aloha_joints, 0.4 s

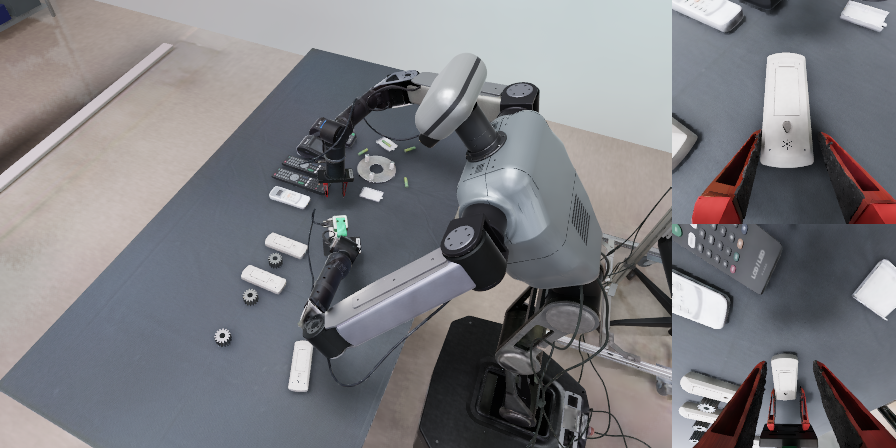R joints 26 155 -82 -12 -82 135, 443 -114 83, -4 8 -100, -87 -48 0, 44. L joints -2 148 -63 62 50 -34, 368 17 12, 32 -59 -75, -88 -48 1, 61. Camera 25 835 1167, 26 -59 -76, -91 -40 0
[-0.039, 2.586, -1.095, 1.085, 0.871, -0.593, 0.62, 0.456, 2.703, -1.438, -0.210, -1.428, 2.362, 0.44]

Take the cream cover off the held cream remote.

[0.022, 2.516, -1.101, 1.254, 0.690, -0.652, 0.62, 0.456, 2.703, -1.438, -0.210, -1.428, 2.362, 0.45]
